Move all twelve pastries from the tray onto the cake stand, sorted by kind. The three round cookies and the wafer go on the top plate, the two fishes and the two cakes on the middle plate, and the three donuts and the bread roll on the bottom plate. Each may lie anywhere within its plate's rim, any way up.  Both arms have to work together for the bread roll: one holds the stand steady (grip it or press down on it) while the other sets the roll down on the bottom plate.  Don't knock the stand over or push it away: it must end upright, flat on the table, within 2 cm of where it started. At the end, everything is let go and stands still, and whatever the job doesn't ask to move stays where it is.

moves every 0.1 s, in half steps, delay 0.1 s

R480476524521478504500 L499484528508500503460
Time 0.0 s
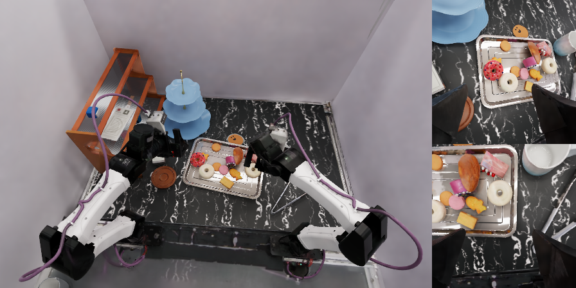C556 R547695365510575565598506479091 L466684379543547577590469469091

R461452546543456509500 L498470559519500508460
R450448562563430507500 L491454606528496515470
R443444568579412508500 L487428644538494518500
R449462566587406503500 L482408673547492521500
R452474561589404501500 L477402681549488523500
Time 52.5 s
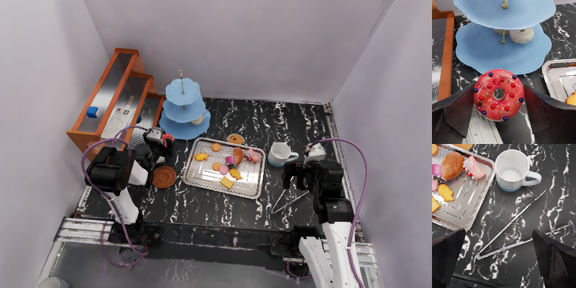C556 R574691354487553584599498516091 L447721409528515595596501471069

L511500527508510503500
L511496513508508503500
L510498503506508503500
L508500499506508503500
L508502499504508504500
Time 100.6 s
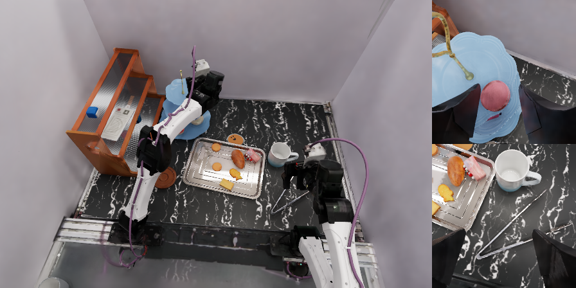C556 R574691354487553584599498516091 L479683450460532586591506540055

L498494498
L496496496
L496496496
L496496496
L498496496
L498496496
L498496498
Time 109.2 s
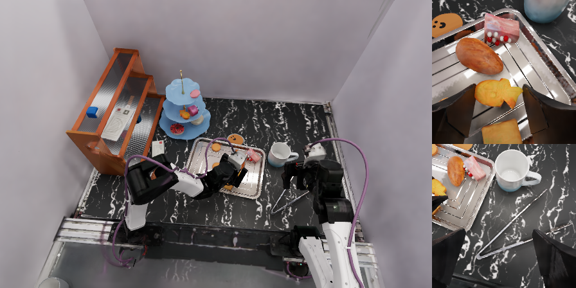C556 R574691354487553584599498516091 L528728376558540571576506435065

L504468504505500493500
L504470504503500494500
L504474502503500494500
L504484502
L502496502
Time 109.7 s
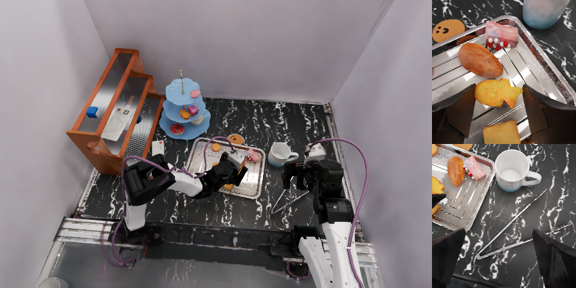C556 R574691354487553584599498516091 L528724376559538572576505435065

hold
hold
L484476504500494502500
L465452510498488504500
L423428530500474502500
L387414552502462500500
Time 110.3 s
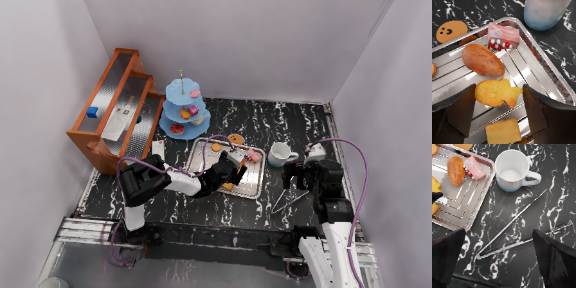C556 R574691354487553584599498516091 L526720377558538572577506436065

L355432570502452500500
L335464570498448504500
L326498565493450509500
L325516559491454511500
L333514560491458509500
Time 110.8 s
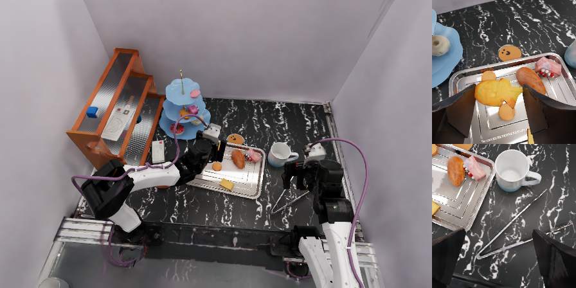C556 R574691354487553584599498516091 L500700392537529588592503461065

L343508557493460507500
L365514555493468507500
L385524553491474507500
L413534552491482507500
L435538553489488507500
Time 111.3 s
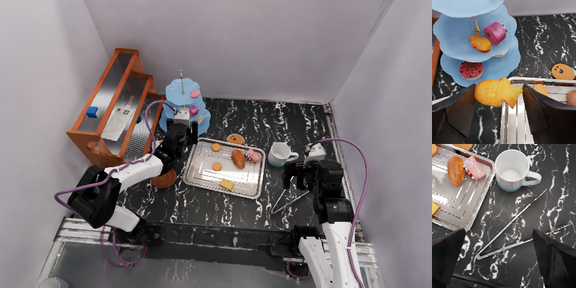C556 R574691354487553584599498516091 L468696407509529595600502490065

L463538548491494507500
L483536544491498507500
L499530526492502505500
L506522515496504502500
L509518507
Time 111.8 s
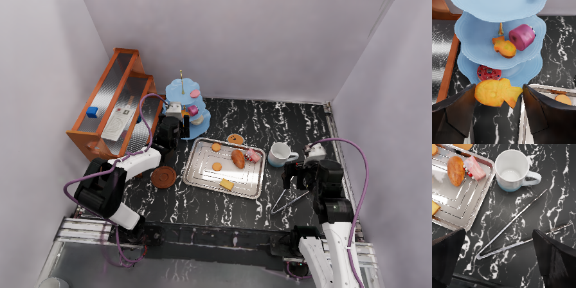C556 R574691354487553584599498516091 L462699414503532595600504495065

L507516505
L507516505
L506516503
L504514504
L504510502
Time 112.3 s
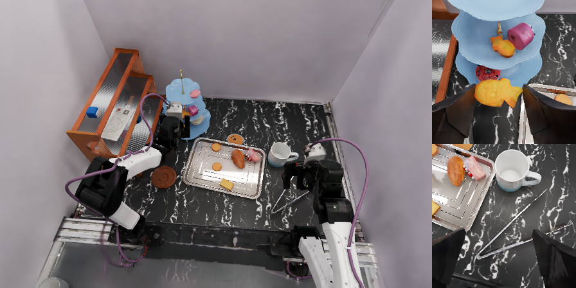C556 R574691354487553584599498516091 L463700414504533594600504494065

L502504502
hold
hold
hold
L502502518
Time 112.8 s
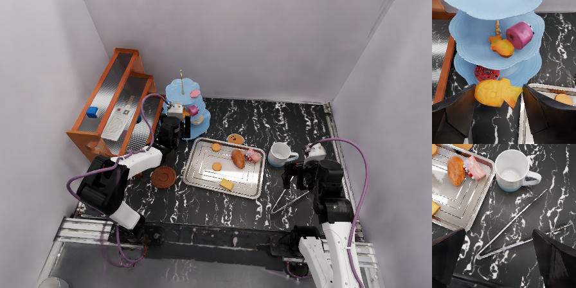C556 R575691354487553584599498516091 L463701415505533594600505493065

L506504538500502500500
L506506558
L505504568
L505500566
L504498560
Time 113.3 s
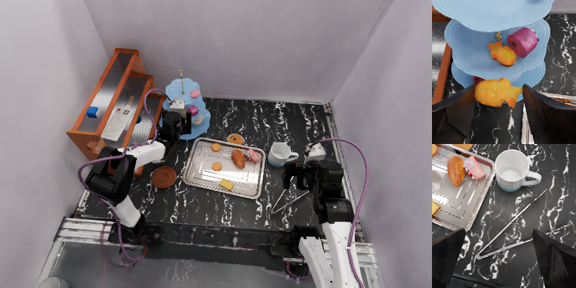C556 R575691354487553584599498516091 L463704424504535594600505494065

L505498548
L504500540504500500500
L505502530
L505502524
L502502516
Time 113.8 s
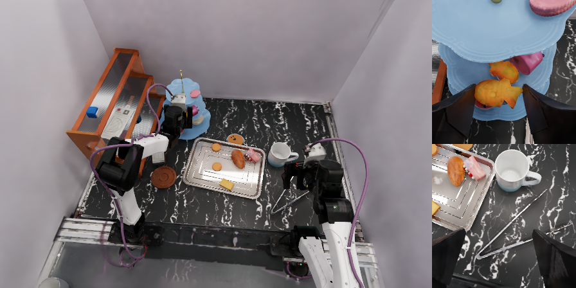C556 R575691354487553584599498516091 L464706431504534594600505493065

L499502512502500500500
L499496508502500498514
L501494508502500498510
L501490506502500498508
L503492506
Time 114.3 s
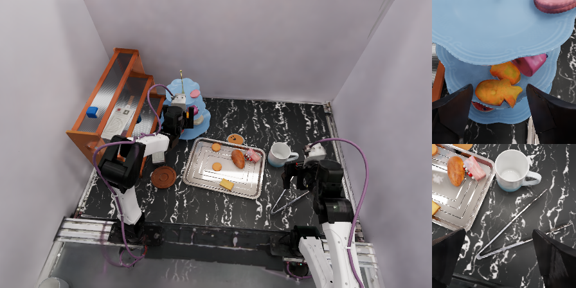C556 R575691354487553584599498516091 L463708432504534594600505493076

L502494504
L502494504
L502496502
hold
hold
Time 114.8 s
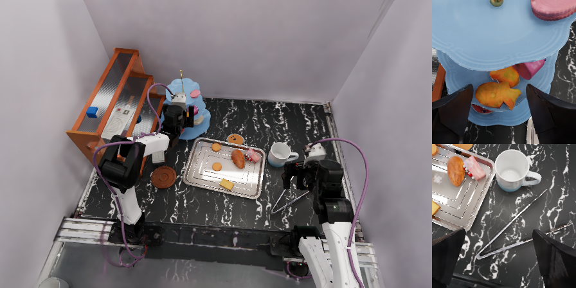C556 R575691354487553584599498516091 L464706433505533594600505493076

hold
L497482488
L494460479502498500500
L491452455502496500500
L487442433502494500500
L489450397500494500500
L494476366494492503500
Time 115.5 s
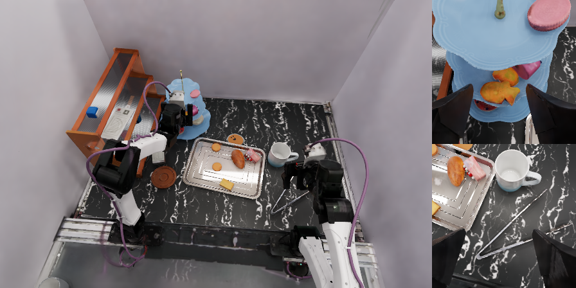C556 R575691354487553584599498516091 L463699429505530595600504494076

L533510358487496505500
L564526366485500508500
L605558388479510512500
L624590400472516519500
L636598415470524523500
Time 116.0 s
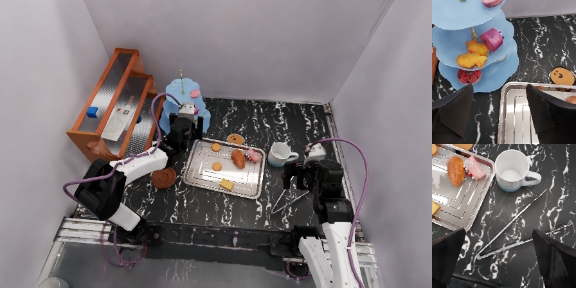C556 R575691354487553584599498516091 L482696406515533593598505483076

L645592428471528525500
L651564442476536523500
L655544449482540520500
L651542460484544518500
L649550464482546522500
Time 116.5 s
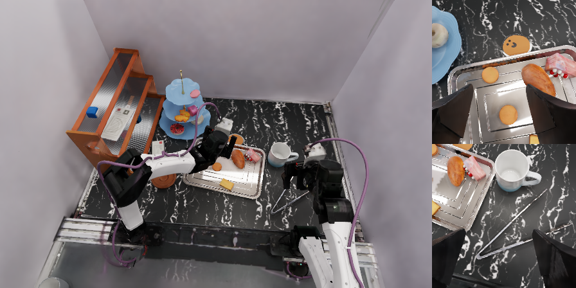C556 R575691354487553584599498516091 L515708396533547582590511458076

L632554470486542522500
L618550475488536519500
L594546478492526517500
L579542483495518513500
L557536486497510510500
